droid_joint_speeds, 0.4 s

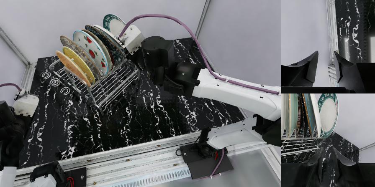R joints 52 72 66 -4 36 -23, 321 -76 342, 96 25 -13, 28 -83 48, 19. L joints 7 31 40 -43 -20 40, 186 412 200, 72 43 -54, -7 -74 -67, 36. Camera -120 2 716, 56 -11 -82, -20 -98 0

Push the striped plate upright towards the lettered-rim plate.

[-0.01, 0.15, -0.16, 0.49, -0.07, -0.10, 0.79, 0.00, 0.00, 0.00, 0.00, 0.00, 0.00, 0.59]
